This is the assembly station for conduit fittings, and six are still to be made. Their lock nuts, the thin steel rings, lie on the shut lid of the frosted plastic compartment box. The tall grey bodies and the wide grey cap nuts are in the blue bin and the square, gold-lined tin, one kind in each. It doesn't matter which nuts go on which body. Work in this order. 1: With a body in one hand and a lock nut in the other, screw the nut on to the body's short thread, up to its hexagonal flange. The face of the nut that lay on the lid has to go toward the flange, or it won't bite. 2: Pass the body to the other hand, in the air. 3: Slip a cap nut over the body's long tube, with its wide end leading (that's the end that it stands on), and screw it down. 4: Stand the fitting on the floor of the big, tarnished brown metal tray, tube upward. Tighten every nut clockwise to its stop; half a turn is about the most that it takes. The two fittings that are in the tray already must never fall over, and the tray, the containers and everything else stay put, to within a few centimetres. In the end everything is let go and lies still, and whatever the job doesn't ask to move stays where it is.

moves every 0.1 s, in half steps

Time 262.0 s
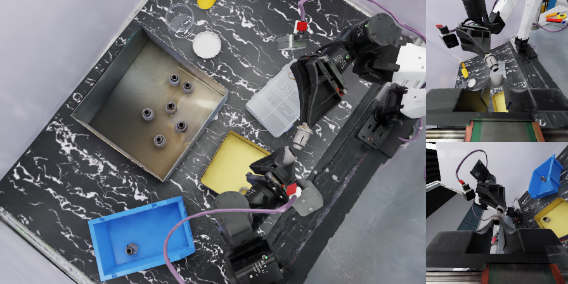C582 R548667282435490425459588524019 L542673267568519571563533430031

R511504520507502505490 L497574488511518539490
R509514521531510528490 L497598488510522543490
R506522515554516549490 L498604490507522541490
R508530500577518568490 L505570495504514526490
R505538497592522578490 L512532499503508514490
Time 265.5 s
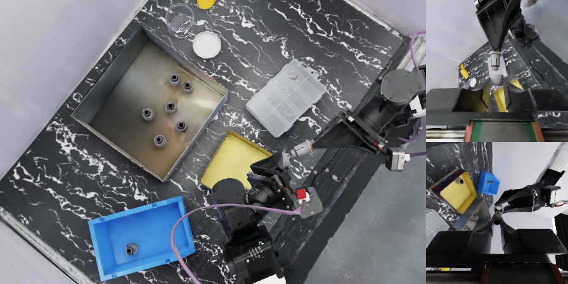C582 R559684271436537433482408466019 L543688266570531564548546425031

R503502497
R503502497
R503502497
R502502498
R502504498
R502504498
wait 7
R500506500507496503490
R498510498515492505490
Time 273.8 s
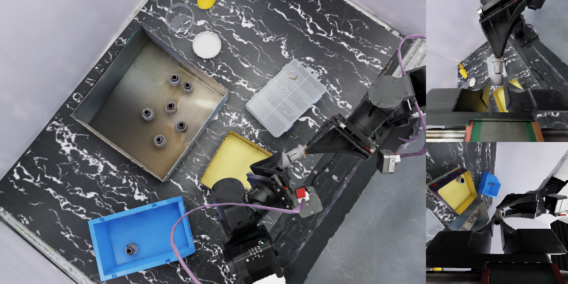C582 R556687269439541432486410459019 L543688266570531564548546425031

R498488500
R498488500
R498490500
R498490500
R496492501
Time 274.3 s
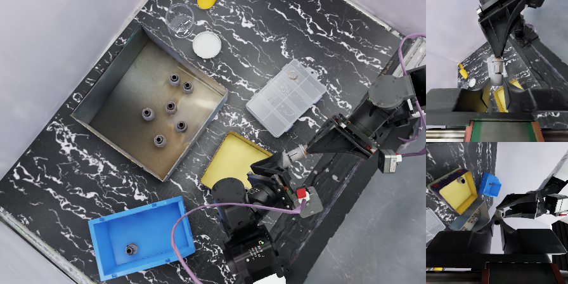C582 R556687269439541432484410459019 L544688266570531564548546425031

R496492501
R496492501
R498492500
R498492498
R498492500
R498492500
R498492500
R498492498
R498492500
R498494500
R498494500
R498494500
R498494500
R496494501
R496494501
R498494500
R498494500
R498496500
R496498501
R496498501
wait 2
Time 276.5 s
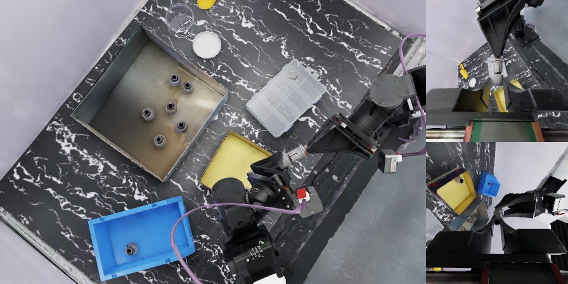C582 R556686269439540432486410460019 L544688266570531564548546425031

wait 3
R498502502
R498500502
R496500501
hold
R496498499
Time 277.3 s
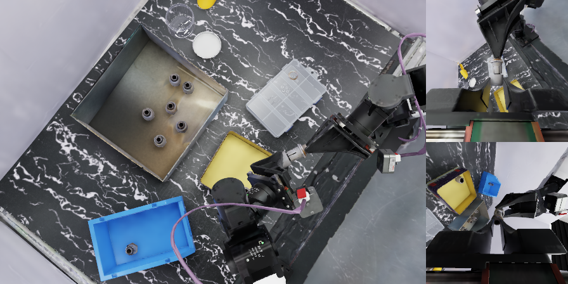C582 R555686269439541432485410460019 L544688266570531564548546425031

R495496497502500500490
R493496497
R493496497
R495500497502500498490
R495500497
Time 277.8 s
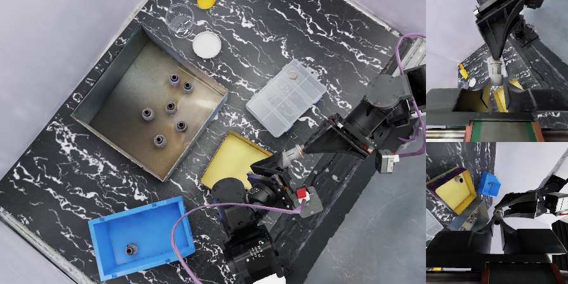C582 R554686269439541432485410459019 L544688266570531564548546425031

R493500495
R491502496
R491502496
R489504498500502500490
R487508499
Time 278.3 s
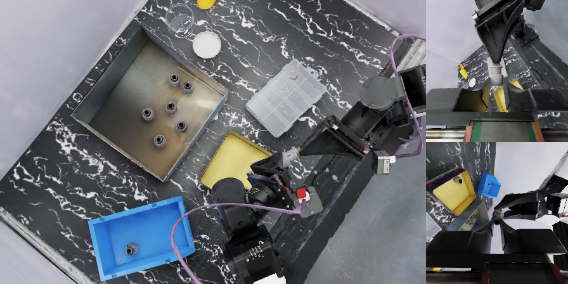C582 R552686268440541431484410460019 L544688266570531564548546425031

R487508497500502502490
R487510495499500504490
R485510495499502506490
R487510497499502506490
R488510494499502506490
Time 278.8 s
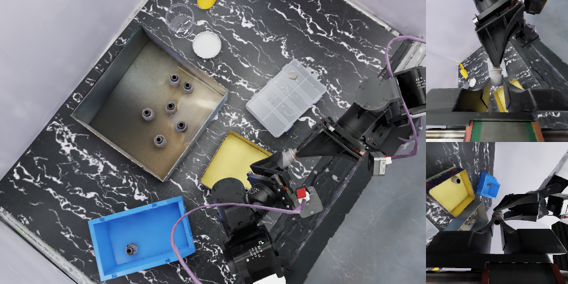C582 R551687267440540431486410460019 L543688266570531564548546425031

R489510498
R500500500500500500490
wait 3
R497494495495500505490
R490488492490502509490
R485488487473506500490
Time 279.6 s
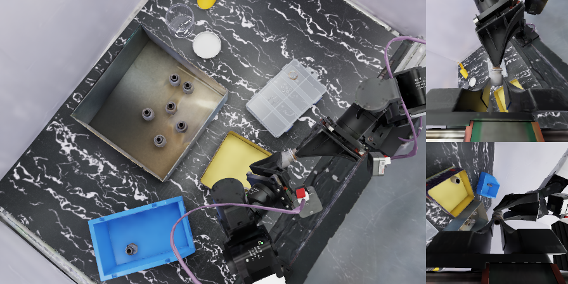C582 R550687267440539430485409461019 L543688266570531564548546425031

R478486483459508491490
R479480482440512481490
R484474483424514472490 L508500498
R489466486416514472490 L510498500
R491464488411514471490 L513496501504506501490
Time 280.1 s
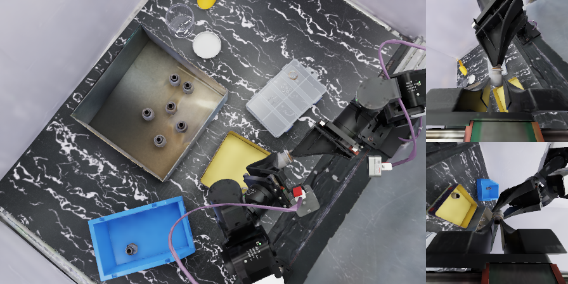C582 R548687266437526427466406495019 L541690266568533566550544426031

R493464489411514471490 L515492501506508501490
R492462492411516471490 L516490500506508499490
R493462495412516473490 L516490500506508499490
R492462500410518473490 L517488502506508499490
R492464502412520473490 L517488502508510498490
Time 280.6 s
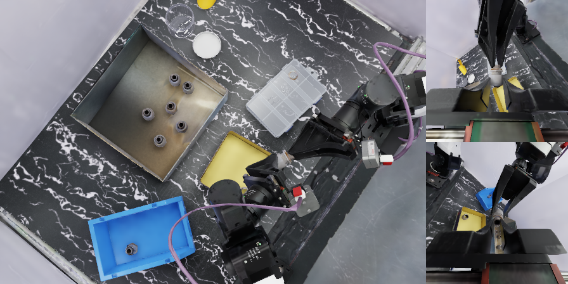C582 R547686266432505427449425542019 L541690266568534566550544426031

R493466506411520471490 L515490505508508498490
R494468508411522471490 L515490505508508500490
R492474510411522469490 L513492503506506501490
R492478510411524469490 L511496502504506499490
R492482512412524467490 L510496500
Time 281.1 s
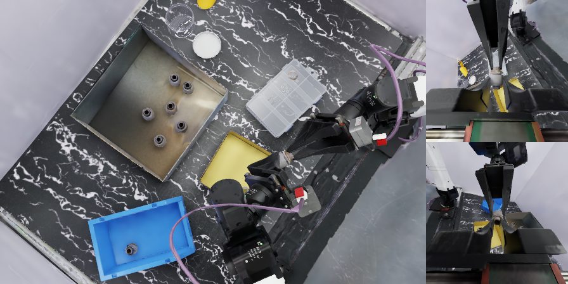C582 R546685267423490437444466575019 L542689266568533565549545426031

R493486514412524465490 L508496500
R491490514410526465490 L510496500502506500490
R493494516410526463490 L510496500502506498490
R493498516410526463490 L510496500502506498490
R494500518410526463490 L512494499503506497490
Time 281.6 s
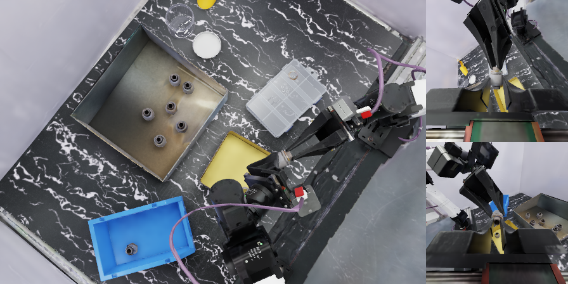C582 R545685268412484455453518586018 L542689266568533566550546426031

R494504518411526463490 L512494499503506497490
R496506517411528461490 L512494499503506497490
R496510517411528461490 L512494499503508497490
R498514517411528459490 L512494499503508497490
R497518515411526459490 L512494499503506497490
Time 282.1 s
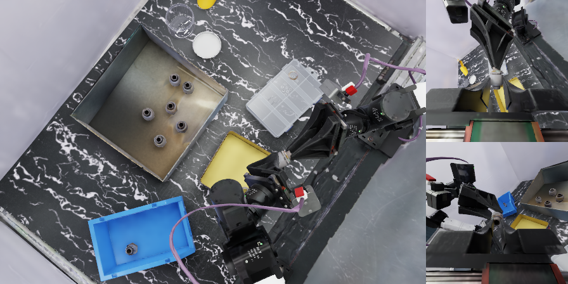C582 R545686270404488475473564572018 L542689266568533566550545426031

R499520515412526457490 L512494499503506497490
R500500500500500500490 L511494502503506497490
R500500500500500500490 L509492502506506499490
R500498498510498506490 L507492503506506499490
R501500496 L508494500503506497490
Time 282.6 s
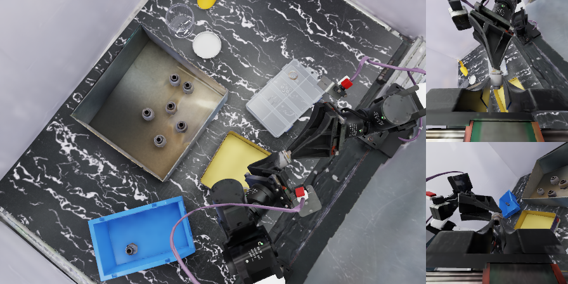C582 R545686270402491480480575563018 L542689266568533566549546426031

R501502496 L508496498502506498490
R499510504479506488490 L508496498502506498490
R498518509457512475490 L508496498502504498490
R498522509443516468490 L508496498
R499524506439518465490 L508494498502504498490
R500500500500500500490 L506490501506506499490
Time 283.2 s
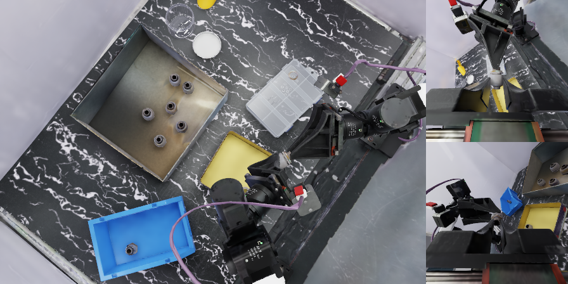C582 R545687270401497485490586549018 L542690266568534565550543425031

R500500500500500500490 L507488503508506500490
R500498500507498505490 L507488505509506502490
R501500496 L507490503506506499490
R501502496 L506490501506504499490
R503502495 L508490500506506499526
R503502497 L508490498506506499526
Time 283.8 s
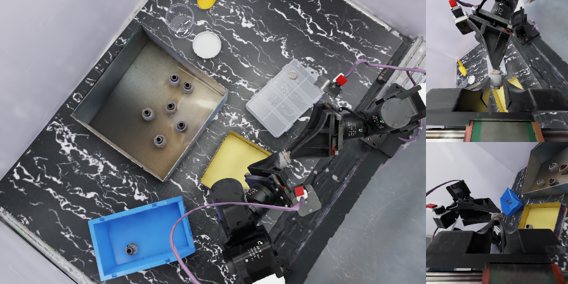C582 R545687270401497485490586550018 L542690266568534565549544425031

R505504497 L508492490503508497524
R504504499502498500490 L491502486
R515488493493492504490 L465498483496492501500
R521470485483486508490 L448490481494486499500
R535430500448470524490 L437468496490470484500
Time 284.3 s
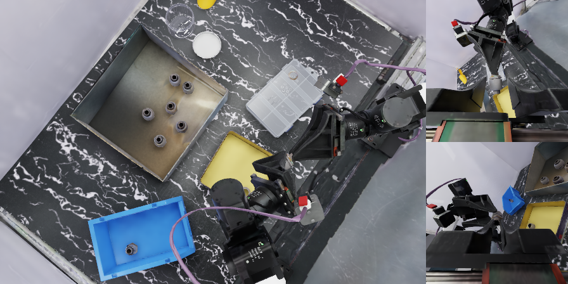C582 R546685269402495481486587547018 L545685264575527560545547424055

R545400518416456538490 L434452515487458470500
R550398548403448541490 L448450524483454453500
R560410554406440538490 L457442528483452442500
R552432558427446529490 L465446526480454433500
R543448562444456523490 L467444528479458425500
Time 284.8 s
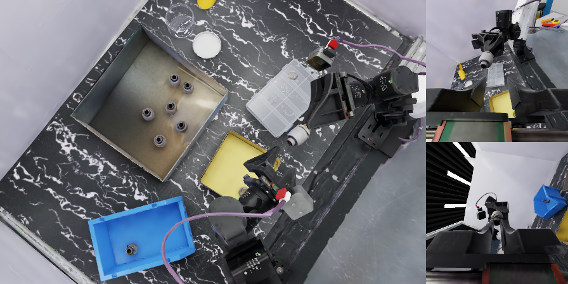C582 R549670284410464475464593497018 L542676266571512570566527429055

R520478534468474511490 L467444526479462419500
R502500510484488502490 L468442524480464414500
R506504488494492501490 L470442521482468412500
R506504488 L468440520485470409500
R505504497 L465454526487472415500
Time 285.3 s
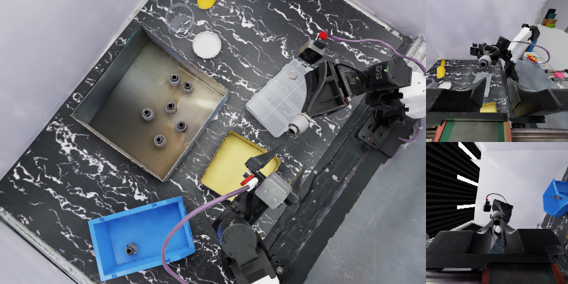C582 R549669288412461473464592486018 L545669267568491573572486432055

R506504499 L461470534486474421500
R506504499 L465486551487472443500
R506504499 L469494562490470465500
R504504499 L481490560495472479500
R504508499 L482484555499474486500
